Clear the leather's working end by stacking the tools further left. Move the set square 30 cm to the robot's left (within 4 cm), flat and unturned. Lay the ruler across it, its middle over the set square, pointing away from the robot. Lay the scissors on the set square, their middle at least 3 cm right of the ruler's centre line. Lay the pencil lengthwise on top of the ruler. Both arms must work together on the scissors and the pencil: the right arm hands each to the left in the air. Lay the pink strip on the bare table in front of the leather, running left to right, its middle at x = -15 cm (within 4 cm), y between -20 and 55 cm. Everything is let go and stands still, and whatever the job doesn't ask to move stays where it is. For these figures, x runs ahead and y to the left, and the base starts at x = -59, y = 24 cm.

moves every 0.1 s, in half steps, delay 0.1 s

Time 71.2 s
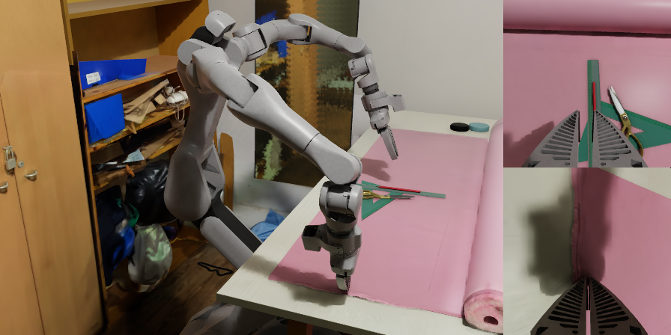C519 R564697583514590541530457585002e498584585 L628667756537592488469500405023e544553818 E500539

R484508473 L498498498
R482508473498500502505
R482508473498500502505
R482508475498500502504 L496498499
R482508473
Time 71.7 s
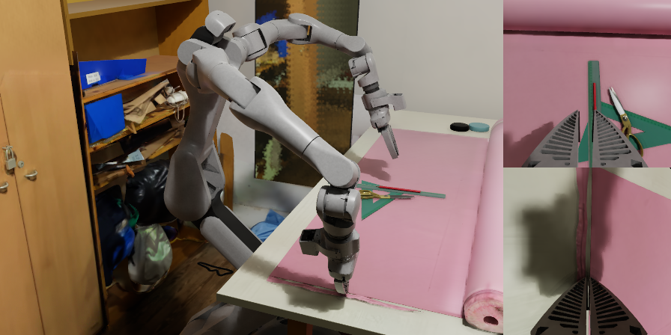C519 R562697579514590542530456585002e499585586 L628666756537592488469500405023e544553818 E500539

R482508473497500503505
R485502477497500503505e498494498 Le499488496
R485494479497500503505 Le501486496
R490486484485500505506 L509490494
R496478491477500509506
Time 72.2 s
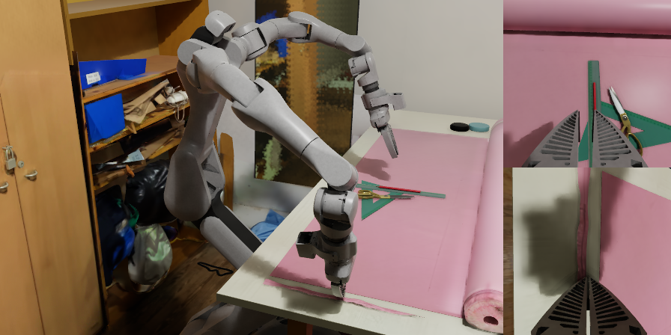C519 R559697574512591539530459586000e499585586 L628666756538592488469500405023e544551817 E500539

R497474495464502514528 L496506501
R507478503453502517527 L498504500
R498486502451500519513e488458494
R497488503451498519500e500462500
R492490502465498516500e504470501
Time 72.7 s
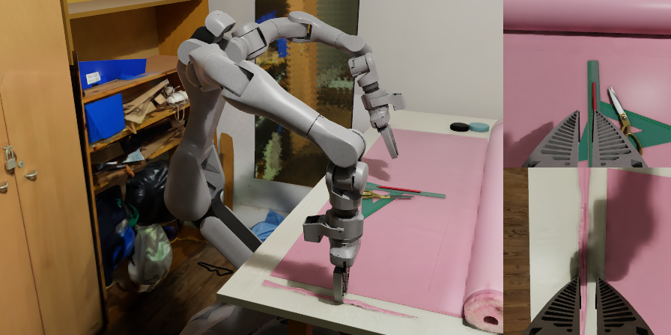C519 R559696572502599512534488593027e495576584 L628666756537592488469500405023e544551817 E500539

R497490503479498509500e506480501 Le501486496
R503492503494498501500 Le499486496
R500496502 L510488498
hold
L495508503
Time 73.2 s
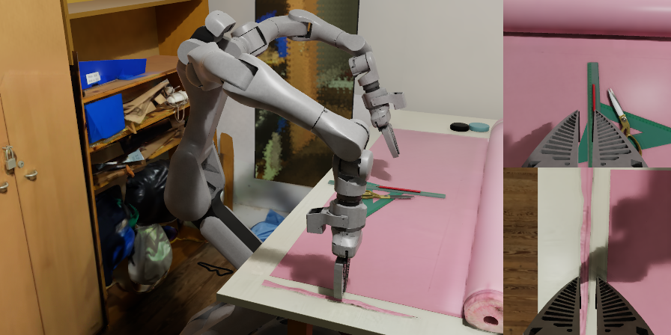C519 R559694572497600500533501594027e496573584 L629665755538592487469500405023e545550817 E500539

L495506503
hold
hold
hold
hold
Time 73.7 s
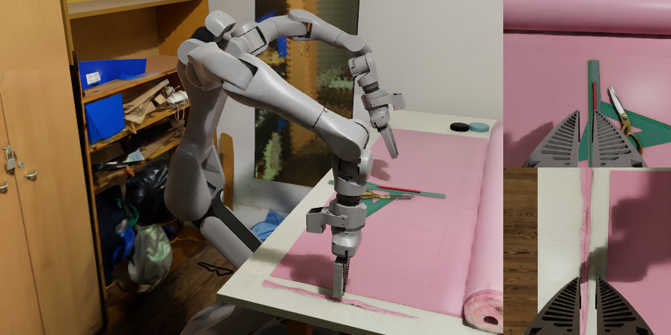C519 R559694572497600500534501594027e496573584 L628666756537592488469500405023e545550817 E500539

R498502498
R493504495500502500500
R488508492
R490510492500504500500
R494512493
R495514495
R496514499
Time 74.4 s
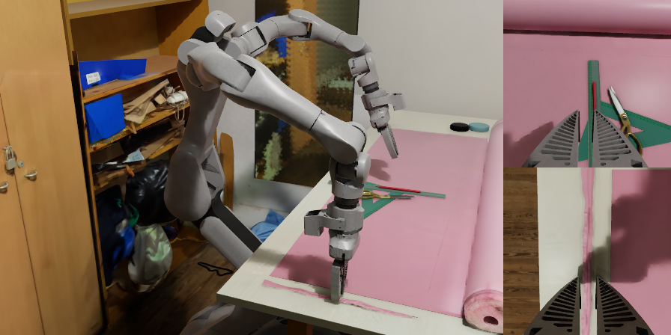C519 R557696571497600500535501593027e495573584 L628666756537592488469500405023e545550817 E500539

R497510497
R497508497
R499506496
R499504496
R499504496
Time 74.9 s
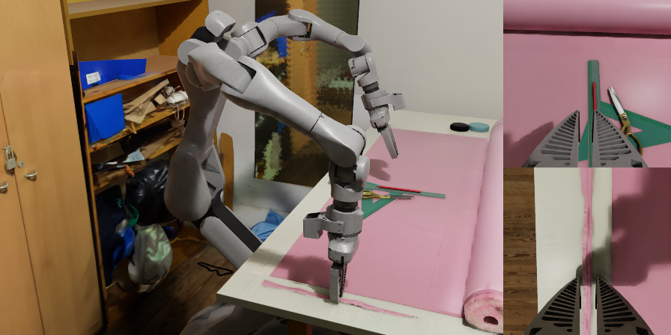C519 R557698572497600500536501593027e495574584 L628666756537592488469500405023e545550817 E500539

R500504498
R500504498
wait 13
R500502498498500500473
R500502498498500500473
R500502502500500500487
R498502500500500500487
R500502500500500500487
R500502500
R500502500
R498498500500500500508
R498496500
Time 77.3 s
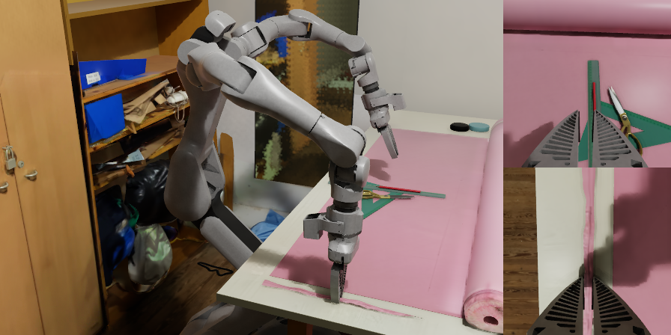C519 R557698571497600499536502593014e495574584 L628666756537592488469500405023e545550817 E500539

R498484500
R500472500
R500470500
R498472500
R498484500
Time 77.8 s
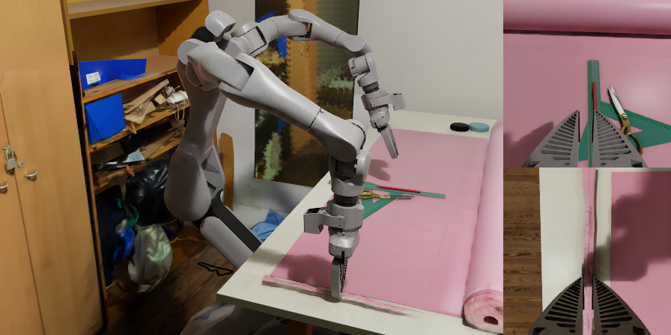C519 R557694571497600499536502593014e494572584 L628666756537592488469500405023e545550817 E500539

R500492500
R498496500
R498496500
R498496500
hold
hold
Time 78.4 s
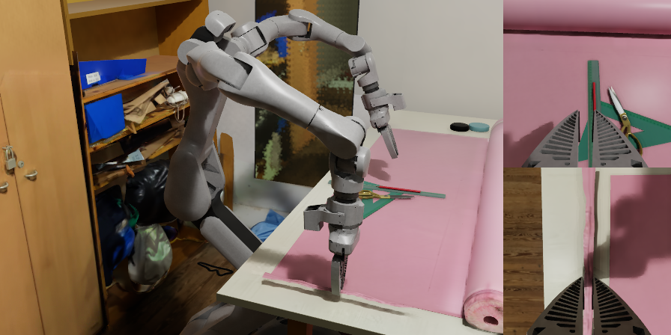C519 R557692571497600499536502593014e493572583 L628666756537592488469500405023e545550817 E500539

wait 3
R501498504500502500500
R501496506500506500500
R506490517500518500500
R510486528500530498500
R512486544498544498500
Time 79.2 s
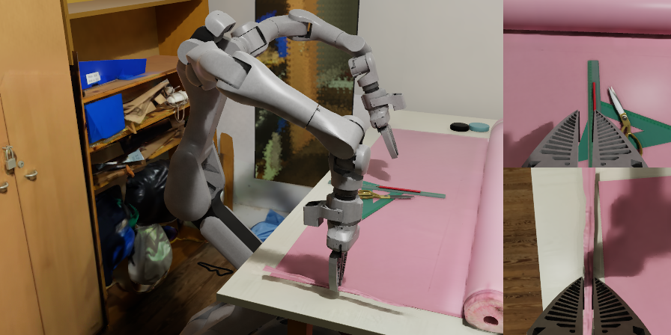C519 R556691575496600501545501589014e492571583 L628666756537592488469500405023e545550817 E500539

R513488559498556498500
R511488575497564497500
R505490587499570496500
R498490603499572496500
R492492610498572498500
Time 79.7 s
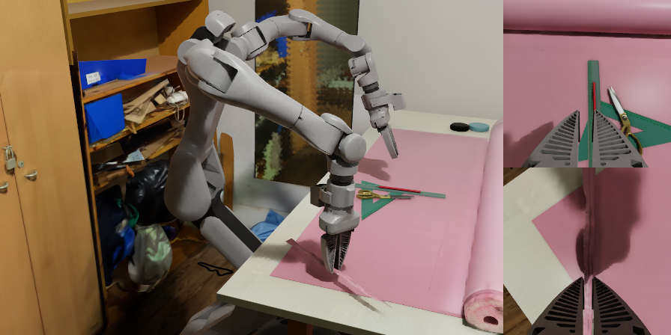C519 R556689594497600502585502553014e483571582 L628666756537592488469500405023e545550817 E500539

R481496625500572498500
R471498634498572500500
R458502643498568500500e552496505
R440512645497564503500e578512511
R424518638495554503500e592538518
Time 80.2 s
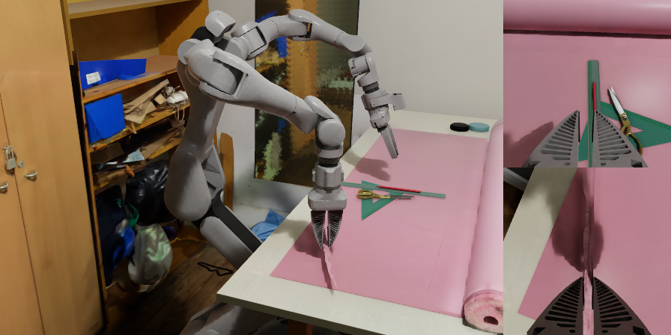C519 R554687626501600505600499500014e486572582 L628666756537592488469500405023e545550816 E500539

R408526629494546508500e605570528
R400534613494534510500e603586538
R400534613494526508500e605578548
R405532607494518508500e600558551
R413526608493514506500e599536556
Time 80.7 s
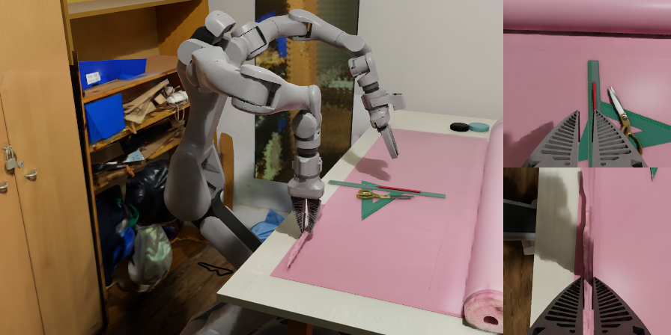C519 R542691651501600506595501469014e503580587 L628666756537592488469500405023e545550816 E500539

R430524590495508503500e585520551
R451522573496504499500e569508544
R474522539e543500529
R497514515
R507508503
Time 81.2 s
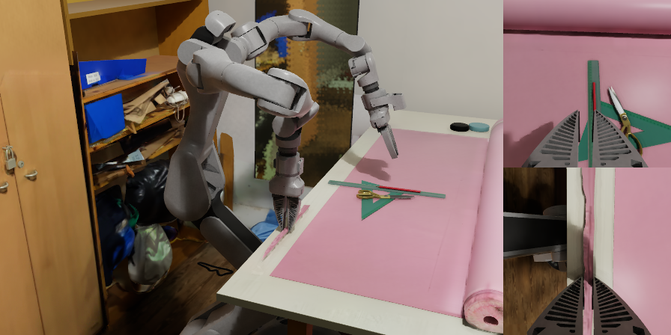C519 R529696666499600503593502465014e517583595 L628666756537592488469500405023e545550816 E500539

R508508498
R508506498e507486505
R504504499e507484505
R515498501500500498522
R510500500500500498522
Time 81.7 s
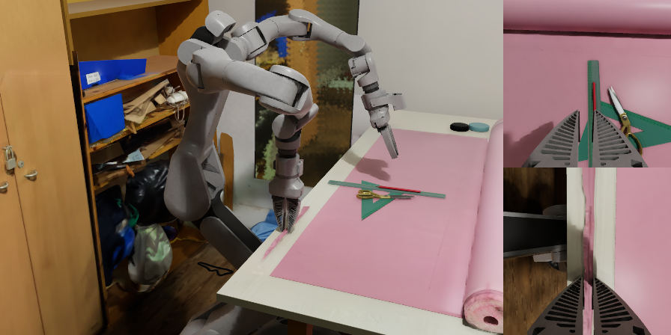C519 R529697666499600503593502464019e518582595 L628666756537592488469500405023e545550816 E500539

R508500498500500498513
R504500501
hold
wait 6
R500492498
R500484498
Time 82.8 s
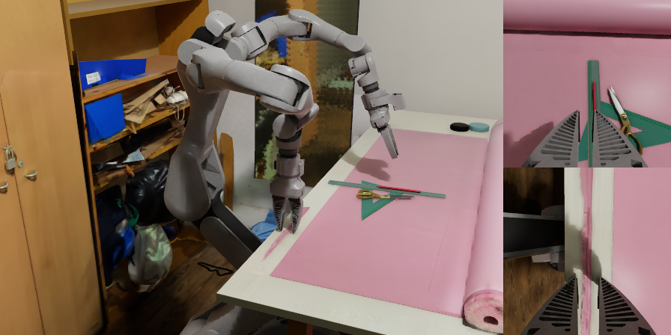C519 R530697666500600503593501464036e517580595 L628666756537592488469500405023e545550816 E500539

R502460489
R508440480e485444487
R516424451e459434470
R525416427
R535422408
